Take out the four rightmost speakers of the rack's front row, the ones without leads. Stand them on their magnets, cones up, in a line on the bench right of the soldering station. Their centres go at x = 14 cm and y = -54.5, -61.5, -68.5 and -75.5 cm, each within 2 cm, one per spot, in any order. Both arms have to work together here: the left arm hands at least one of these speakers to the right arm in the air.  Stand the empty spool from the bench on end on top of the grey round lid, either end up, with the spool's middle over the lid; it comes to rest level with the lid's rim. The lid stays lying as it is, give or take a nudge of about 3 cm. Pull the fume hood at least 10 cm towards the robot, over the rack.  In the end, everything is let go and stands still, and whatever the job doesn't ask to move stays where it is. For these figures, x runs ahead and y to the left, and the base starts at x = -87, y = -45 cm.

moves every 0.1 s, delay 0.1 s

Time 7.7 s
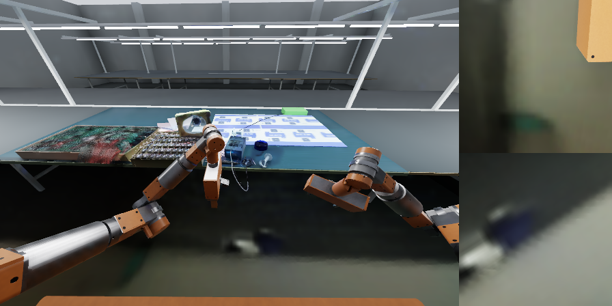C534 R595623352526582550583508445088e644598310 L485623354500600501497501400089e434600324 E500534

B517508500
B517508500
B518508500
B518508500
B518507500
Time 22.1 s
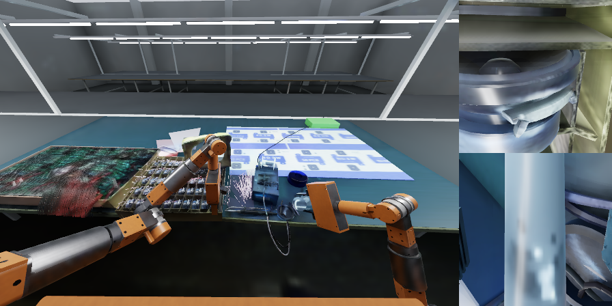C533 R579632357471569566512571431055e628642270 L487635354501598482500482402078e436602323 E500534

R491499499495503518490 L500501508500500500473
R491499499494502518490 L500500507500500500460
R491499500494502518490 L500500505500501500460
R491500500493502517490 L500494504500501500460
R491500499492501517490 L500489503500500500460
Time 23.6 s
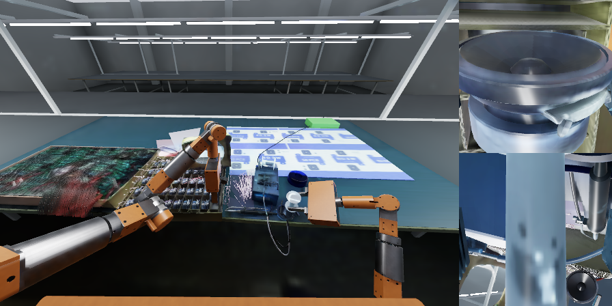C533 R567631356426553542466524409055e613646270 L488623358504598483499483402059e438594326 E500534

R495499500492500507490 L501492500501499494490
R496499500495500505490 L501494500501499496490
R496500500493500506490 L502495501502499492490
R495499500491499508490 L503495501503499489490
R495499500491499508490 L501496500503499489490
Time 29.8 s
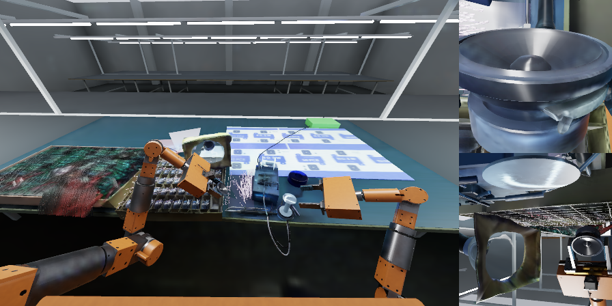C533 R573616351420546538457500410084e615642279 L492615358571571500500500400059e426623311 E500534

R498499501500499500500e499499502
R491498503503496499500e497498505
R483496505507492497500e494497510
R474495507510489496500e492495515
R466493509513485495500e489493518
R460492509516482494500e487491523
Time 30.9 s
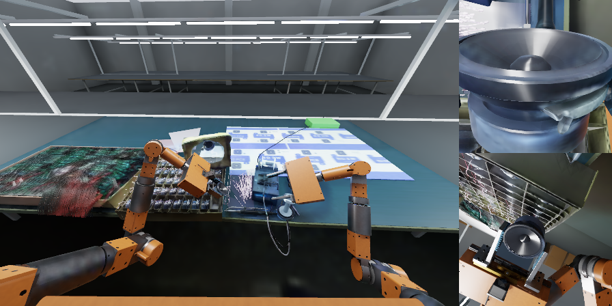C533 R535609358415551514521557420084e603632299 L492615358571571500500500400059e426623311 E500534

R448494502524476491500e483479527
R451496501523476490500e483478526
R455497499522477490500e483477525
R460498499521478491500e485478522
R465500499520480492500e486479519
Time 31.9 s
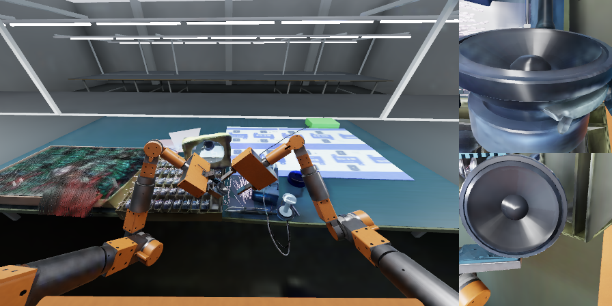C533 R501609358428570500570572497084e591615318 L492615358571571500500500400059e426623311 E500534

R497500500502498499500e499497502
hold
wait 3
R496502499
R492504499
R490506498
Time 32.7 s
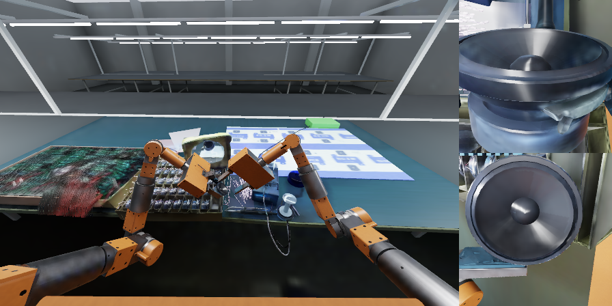C533 R499610358429570500570571499084e589614318 L492615358571571500500500400059e426623311 E500534

R490506498e486506494
R491506498500500500492e484507494
R490505498500499501492
R491507499
R492508500
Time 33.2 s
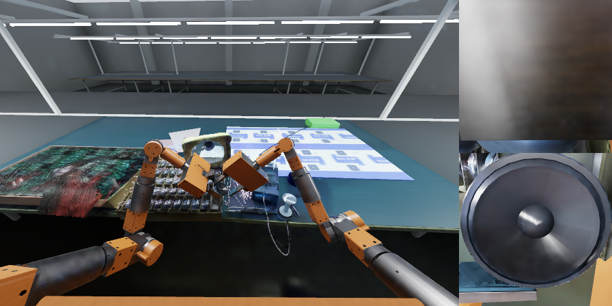C533 R494613358428570500570572500078e584616316 L492615358571571500500500400059e426623311 E500534

R492508500
R492508500e487506493
R495505499499500500492e487505494
R497500498499500500492
R500500500500500500460
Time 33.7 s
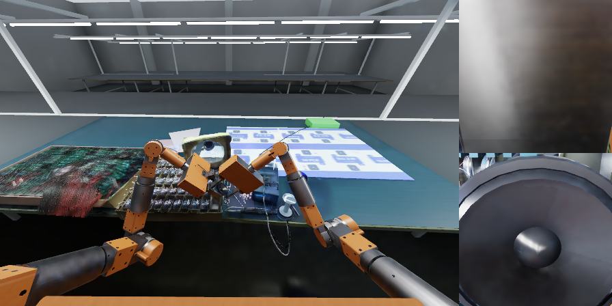C533 R491616358429570500570571500071e580618314 L492615358571571500500500400059e426623311 E500534

R500500500500500500460
R500500500500500500460
R500500500500500500460e492502496
R500500500500500500460e491503496 L500500500500500500531
R499499500500500500460 L500500500500500500531
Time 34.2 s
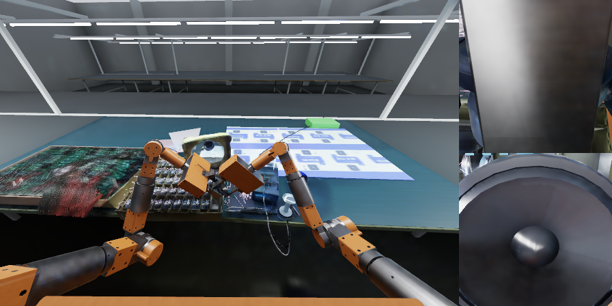C533 R491616358429570500570571500059e579618314 L492615358571571500500500400063e426623311 E500534

R505496500 L495502500500500500525
R509491500 L490504500500500500513
R510490501 L488505499501500503500
R510490501e496499499 L488506498500500506500
R511491500e495500499 L489507498500500510500
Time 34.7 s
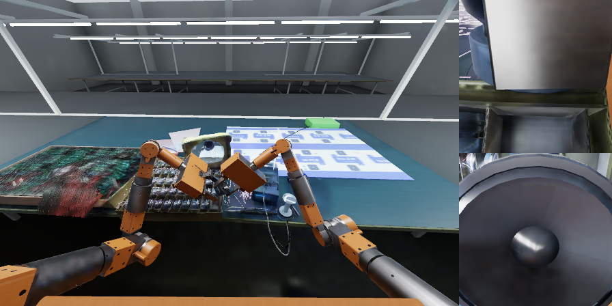C533 R495613358429571500571571499059e579617315 L488617358568573500499501400088e424622312 E500534

R510491500 L490508498500500514500
R511492501 L491508497500500516500
R512492501 L491507496500500517500
R513493501 L491507496500500517500
R512493501 L492507497501500516500
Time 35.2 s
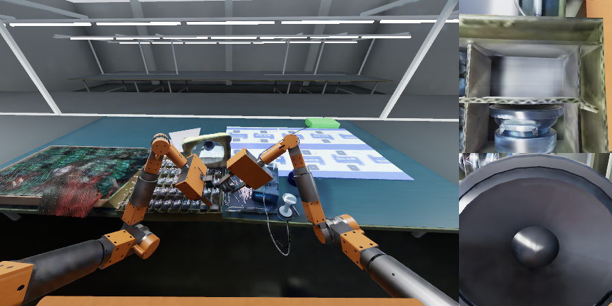C533 R500608357429570499570571500059e580616315 L482621356543590500500500400088e424617316 E500534

R507496501e494501498 L496503498501501510500
R506496501e492502497 L496503498500501509500
R507495499 L494505498500500512500
R508496500 L495504498500500510500
R508497501 L495504498500500509500
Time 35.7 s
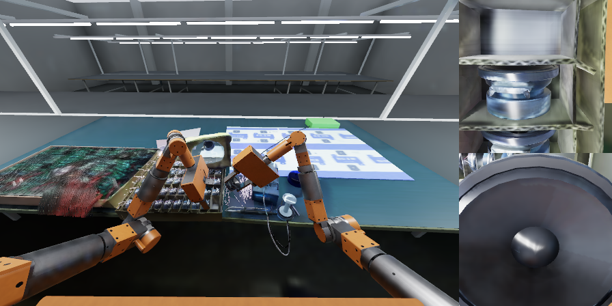C533 R504606357429571499571571500059e581615316 L479624355524597501499501400088e426612319 E500534

R507497501 L495504498500500510500
R507497501 L496504497500500509500
R506497501 L497503498500500508500
R506498501500501500490e493502497 L497503499500500506500
R506499500e492503496 L498503499500500504500
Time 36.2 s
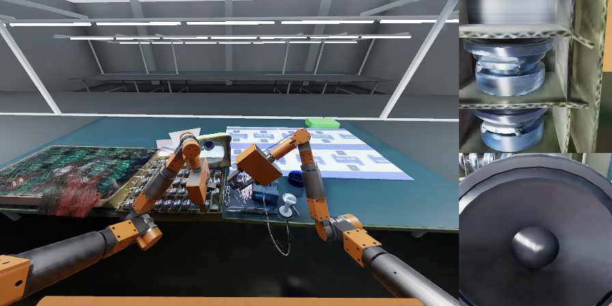C533 R508604358429571500571571499059e582615316 L477627354508600501499501400088e428609321 E500534

R504499500 L498504499500500504500
R504499500 L498504499500500504500
R505499500 L498503499500500503500
R504499501500501500490 L499502499500500503500
R503500501 L499502500
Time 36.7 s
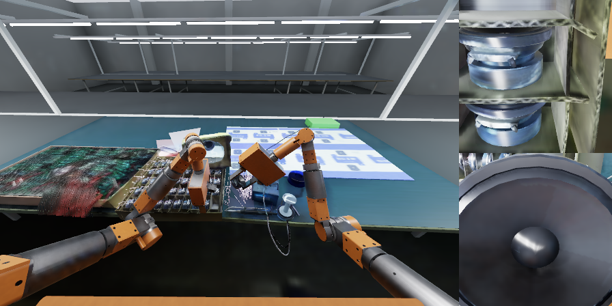C533 R509604357429570500570571500059e581615316 L476628353502600501499501400088e428609321 E500534

R503500500 L500502500
R504500500e492501498 L500503500
R504500501e491501498 L500503500
R503499501 L500503500
R503499500500501500490 L500503500
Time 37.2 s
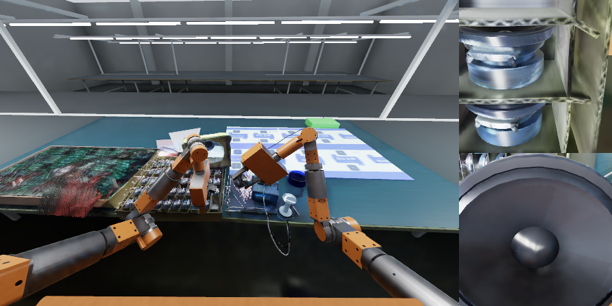C533 R511603358429570501570571499059e581615316 L476629353502600501499501400088e428609321 E500534

R504500500 L500504499
R504500500 L500504500
R504500500 L500503500
R503500501
hold
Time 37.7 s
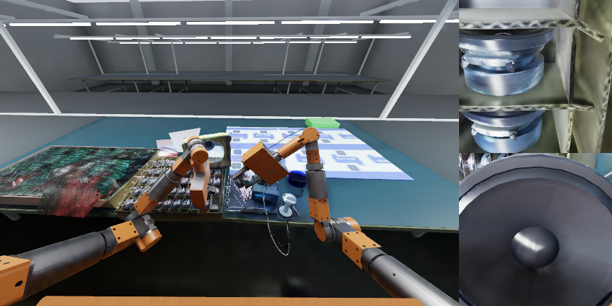C533 R512603358429570502570571499059e581615316 L476631353501600501499501400088e428610321 E500534

Re493500498
Re493500498
hold
hold
hold
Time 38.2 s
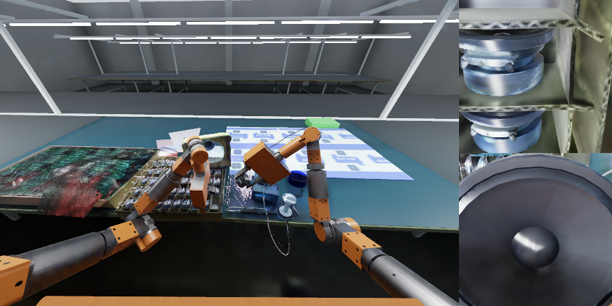C533 R513603358429571502571571499059e580615316 L476631353501600501499501400088e428610321 E500534

hold
hold
R514501509500504499490e506500501
R553505532502512497490e525501502
R604509554505522494490e548502501
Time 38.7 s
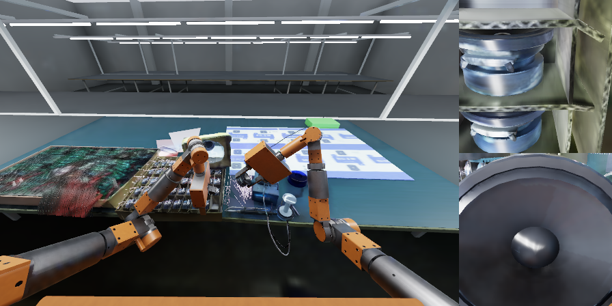C533 R522604364431572508572570494059e585615316 L475631353501600501499501400088e428610321 E500534

R649510560506530492490e566501498
R597505533503519495490e543500498
R610503521502521494490e547498494
R662502516503530490490e566495489
R610499506502520494490e545496491
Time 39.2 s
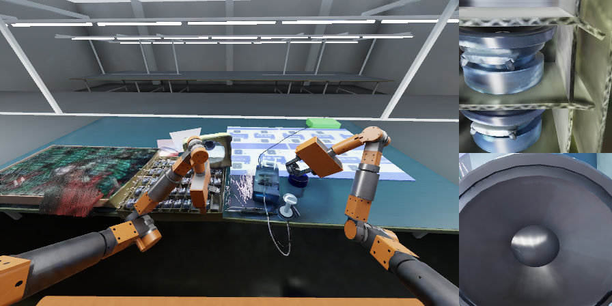C533 R593607383455579542572560464059e610615313 L476631353502600501499501400088e428610321 E500534

R595496493501517495490e539495490
R612495484500521494490e545493486
R587494483500517496490e535494488
R533497492500506498490e513497495
R505500499
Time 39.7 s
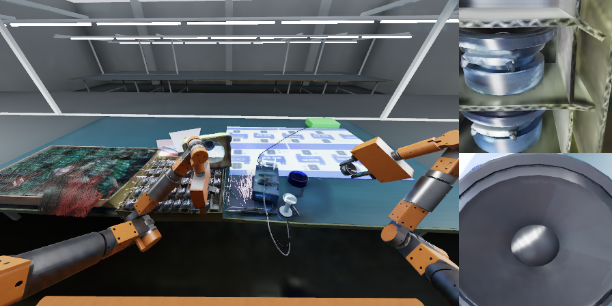C533 R634605377473581552564555446059e630613308 L476631353502600501499501400088e428610321 E500534

R500500500
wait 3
R500506500498500499490 L499504499
R500512499495499497490 L499509498500500501500
R500514499494499496490 L499511498
R500513500494499496490 L499511499
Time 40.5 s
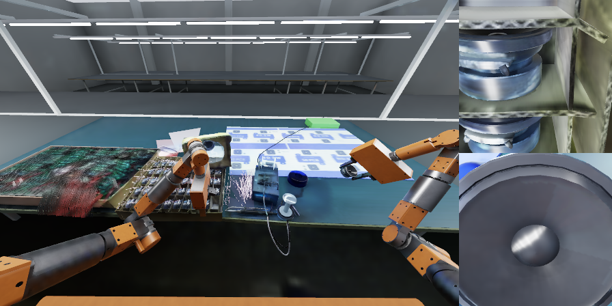C533 R633610377476585546567550444059e630613308 L476634353501600501499501400088e427612320 E500534

R500513499494499497490 L499512499
R500513499494499497490 L499511500
R500513500493499496490 L499506495
R500513500493499496490 L500502489
R500513499494498497490 L501501492
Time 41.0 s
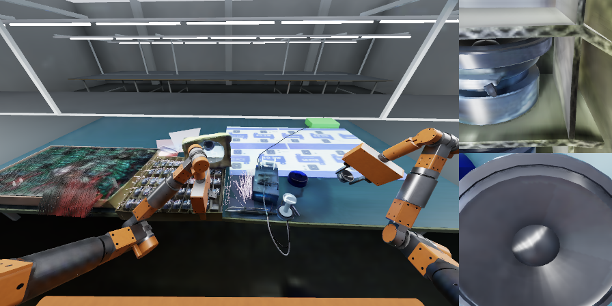C533 R633617377481592535571538441059e630612309 L475638351501600501499501400088e426614318 E500534

R500513499494499497490 L500502498
R500513500494499496490 L500502505
R500513500494499496490 L500502510
R500513499494499496490 L500506506
R500513499494499496490 L499511501
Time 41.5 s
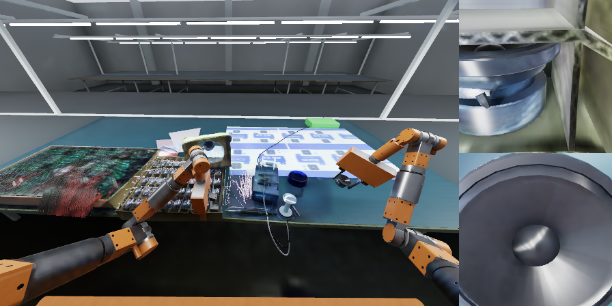C533 R633624377486596524574526438059e630612309 L475639352501600501499501400089e425615317 E500534

R500513499494499497490 L499513500
R500513500494499497490 L499514500
R500513500494499496490 L500514500
R500513499494499496490 L500514499
R500513499494499497490 L500513499
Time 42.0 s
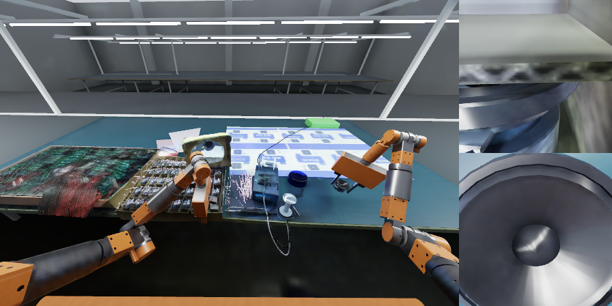C533 R634632376493599513577514437059e629611310 L475646353501600501499501400089e423618316 E500534

R500513500494499497490 L499513500
R500513500494499496490 L501508498
R499512499494499497490 L504502495
R499513499495499498490 L503500496
R500513500497499498490 L501500498
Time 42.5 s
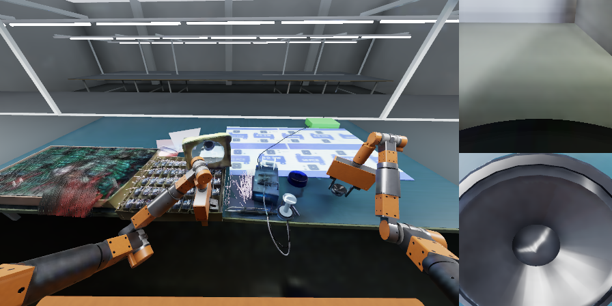C533 R634639376498600502578503438059e628611311 L476649353501600502500502400090e423619315 E500534

R500513500 L501495498
R500513500499500499490 L501490498498501500500
R500513499 L501487499497501500500
R500513499 L500487500497501500500
R500511500 L500487500497500500500
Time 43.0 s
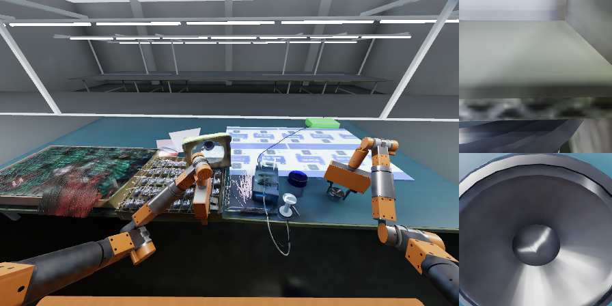C533 R634645376500600501578500438059e627613310 L476645352500600498500498400090e425617316 E500534

R499509500 L501487500497500500500
R499505500 L501487500496500500500
R500501499 L501487500495500500500
R500500499499500500515 L501488500495500500500
R500501500499500500515 L501488500495501500500
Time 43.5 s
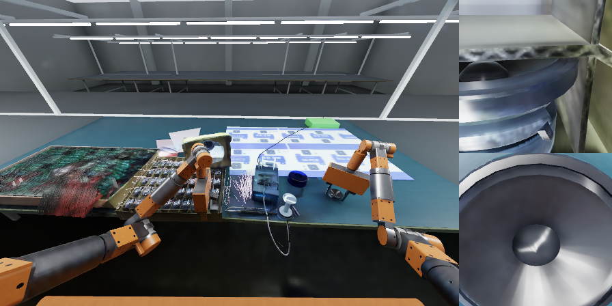C533 R634647376500600501579501438061e627614310 L476638352500600490500490400090e428612319 E500534

R500501500500500500512 L500488500494501500500
L500488500493500499500
R500495500e495499503 L501493504496500499484
R500489500e495496505 L501499507499500500484
R499487500 L500501507500501500468
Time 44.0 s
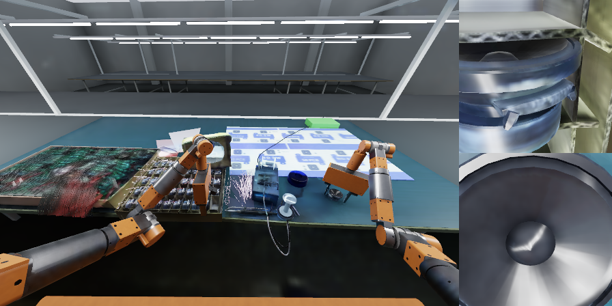C533 R634646376500600500578500438073e626613310 L476635353501598482500482402078e430607322 E500534

R500486501 L500501508500501500473
R500486501 L500501507500500500460
R500486501502500501500 L500500505500500500460
R500486501503500502511 L500494504500500500460
R501487500503500502511 L500489503500501500460
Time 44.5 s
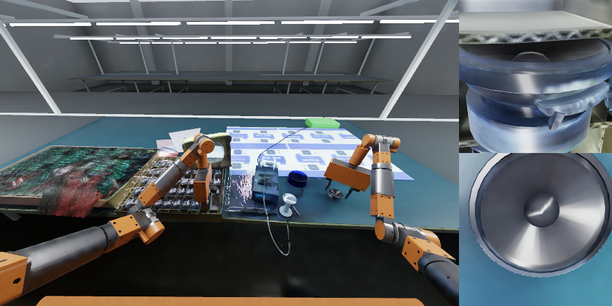C533 R633639376498600502579502438079e626611312 L476635356500598481499481402059e430604324 E500534

R501487501504501502505 L500486503
R500486501505501502500 L501485502
R500487501505501503500 L501485501
R500487501505501503500 L501486501
R500487500506501503500 L501486501
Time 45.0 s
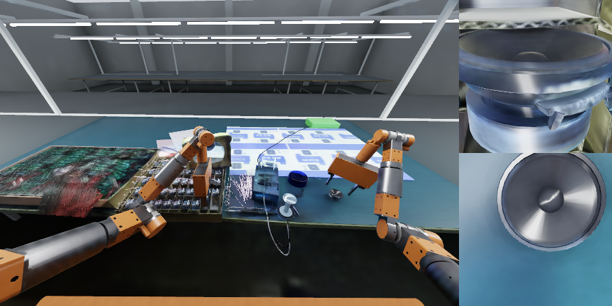C533 R633632377494599510578511438084e627611312 L476628357500598482498482402059e431601325 E500534

R500487501506501504500 L500486501500499499490
R501487501506501504500 L501486501502499494490
R501486500506501504500 L503486501503499490490
R500487500506502504500 L503489501503498486490
R500487501507502504500 L504491501504498483490
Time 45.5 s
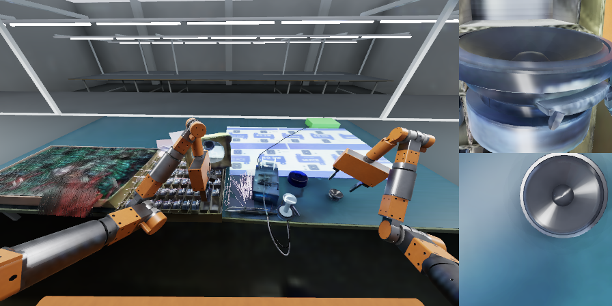C533 R633625377487597522575524438084e628611311 L477620357514598485497486401059e430601325 E500534

R500487501507501503500 L504494501504498482490
R500487500506501503500 L504495500504498482490
R500487500506501504500 L503496500504498482490
R501487501506501504500 L503497500504499483490
R501493501503501502500 L501499500502499490490
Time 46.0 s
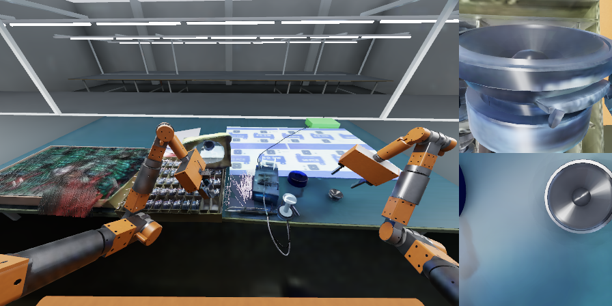C533 R633618377481592534572536441084e628612310 L480617358547588494497495400059e424612320 E500534

R500493500503501502500 L501498500501499491490
R500491500504501502500 L503496500502499488490
R500492501504501502500 L502497500503499489490
R500492501504501502500 L502498500503499490490
R500492500504501502500 L502497500502499490490
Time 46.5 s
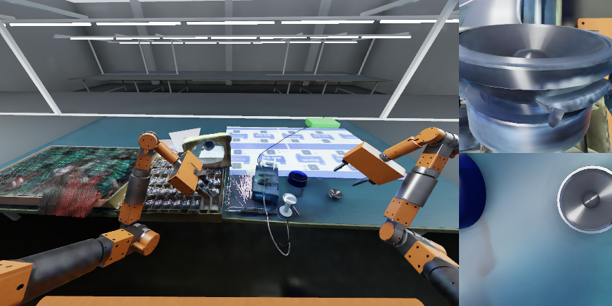C533 R633614377479589540570542442084e629612310 L481615358562578498498499400059e422619314 E500534

R500493500503500502500 L501497500502499490490
R500494500503500502500 L501498500502499491490
R500494500503501502500 L500500499500499496490
R500495500 L500500499
R500495501502500501500
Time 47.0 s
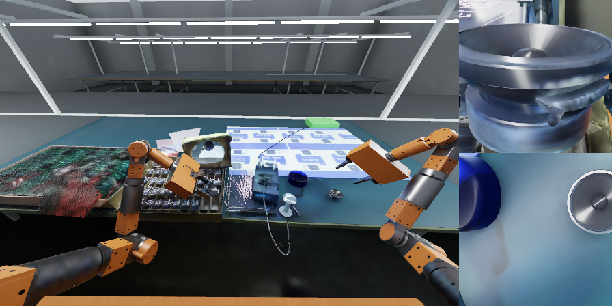C533 R634611377477587544568547443084e629612309 L481615357571571500499501400059e421624310 E500534

R500495501502500501500
R500496500502501501500
R500496500
R500497500501500501500
R500497501502500501500
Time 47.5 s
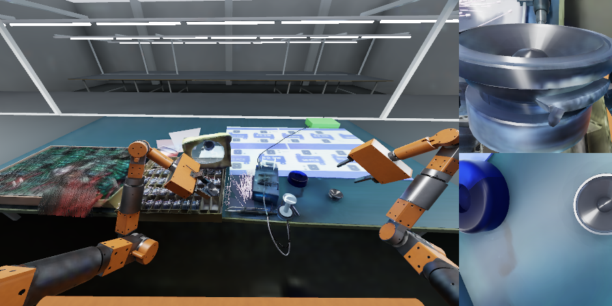C533 R634608377475585547567550445084e629612309 L481615357571571500499501400059e421624310 E500534

R500497501
R500496500502500501500
R500496500
R500497500502501501500
R500496500
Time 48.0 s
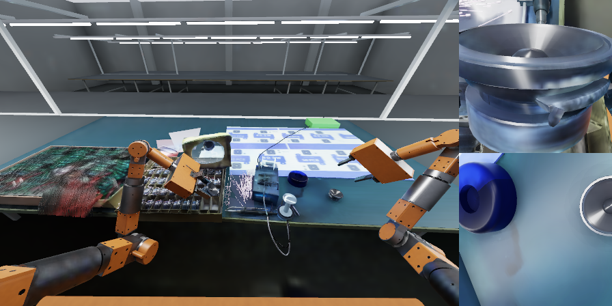C533 R634607377474583550566553446084e629612309 L481615357571571500499501400059e421624310 E500534

R500496500501500502500e505500498
R500497500e505500497
R502499500
hold
hold
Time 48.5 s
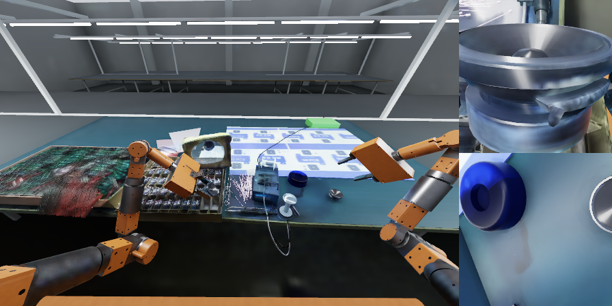C533 R633606378472582551565555447084e627613310 L481615357571571500499501400059e421624310 E500534

hold
R489501504501498500500e495502501
R459503514501493501500e483504505
R418506523501486503500e468505510
R380509524500480505500e453507513
R351509515499475506500e443506514
R332506499498472508500e436504512
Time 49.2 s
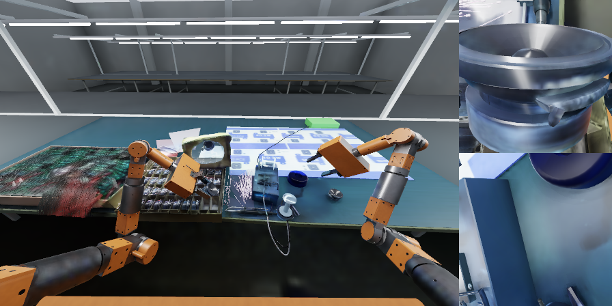C533 R585609387454578541573560467084e612615313 L481615357571571500499501400059e421624310 E500534

R325504478497472509500e433502508
R399502481498484504500e461501503
R407501470497485504500e462499501
R376498451495480507500e450498499
R376499438494479505500e448497497
